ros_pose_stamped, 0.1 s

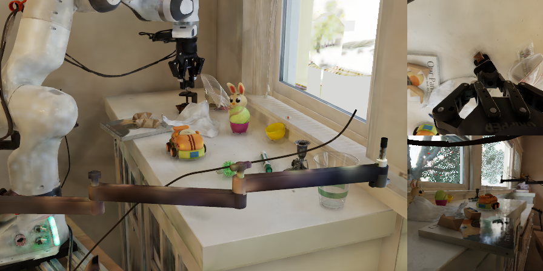R 627 272 101, -1 -2 -100, 100 3 -1, 34. Camera -326 -1121 515, 56 76 -33, 81 -59 0
pose: {position: {x: 0.6271, y: 0.2720, z: 0.1006}, orientation: {x: 0.696, y: 0.718, z: -0.010, w: 0.006}}
gripper: {position: 0.0337}

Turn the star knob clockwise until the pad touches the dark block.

pose: {position: {x: 0.6223, y: 0.2704, z: 0.1038}, orientation: {x: 0.851, y: 0.526, z: -0.004, w: -0.001}}
gripper: {position: 0.0339}
